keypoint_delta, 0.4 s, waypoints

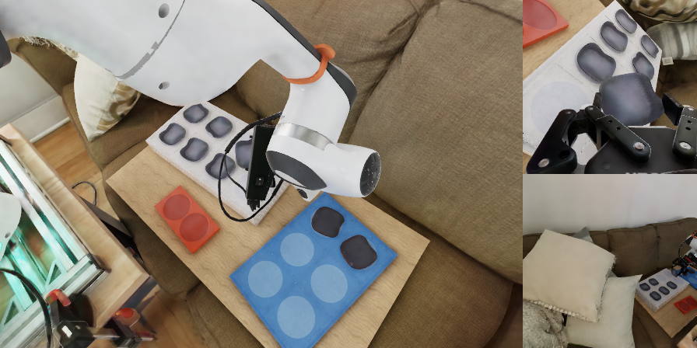R -87 556 389, -63 55 54, 20 -56 80, 78. Camera 880, -9 86 50, 99 11 0

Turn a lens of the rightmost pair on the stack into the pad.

R453477473527489545476510462
